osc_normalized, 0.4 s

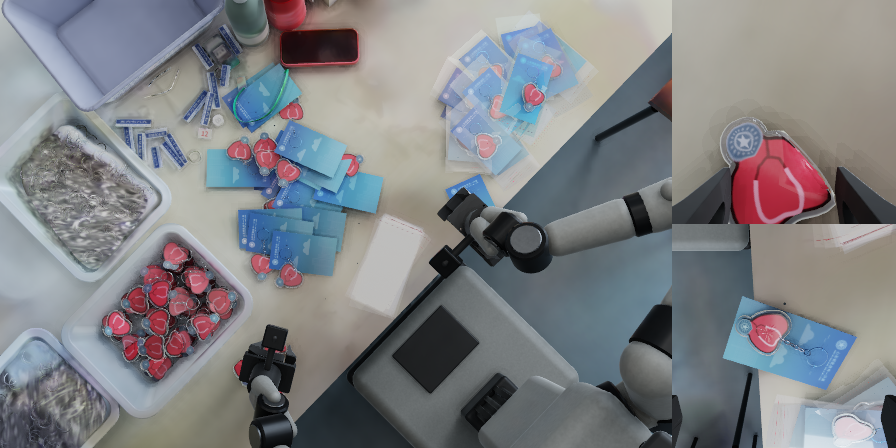R 307 -183 178, 0 -1 -100, 100 0 0, 89. L 409 242 23, 25 -44 -86, -87 -50 0, 47. Camera 424 63 1536, 5 -6 -100, -71 -70 0

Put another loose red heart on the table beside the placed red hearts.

[0.000, 0.000, 0.000, 0.000, 0.000, 0.000, -1.00, 0.002, 0.001, 0.002, 0.001, -0.001, 0.001, 0.17]
